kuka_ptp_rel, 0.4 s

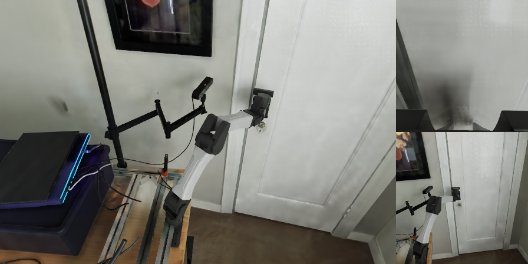R joints 50 132 114 6 -25 -5, 550 -375 203, 95 -25 -20, -26 -97 0, 28. Camera -514 -141 892, 78 7 -62, 9 -100 0

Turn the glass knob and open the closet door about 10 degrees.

PTP_REL {A1 -3.72, A2 -0.89, A3 -11.42, A4 16.17, A5 -6.84, A6 2.17}
GRIP(74.0)
